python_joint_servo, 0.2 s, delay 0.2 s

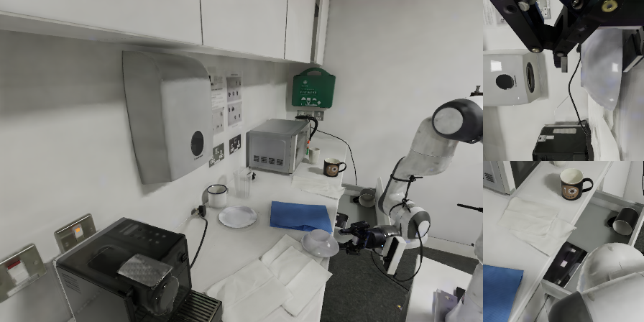R joints -27 18 -7 -160 95 82 -87, 397 55 35, 62 77 11, 8 8 -99, 58. Camera 226 789 591, 60 -71 -36, -76 -64 -1
arm.servo_j([-0.479, 0.310, -0.118, -2.797, 1.664, 1.425, -1.524])
arm.gripper.move(0.058)

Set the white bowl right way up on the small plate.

arm.servo_j([-0.490, 0.277, -0.141, -2.825, 1.650, 1.447, -1.497])
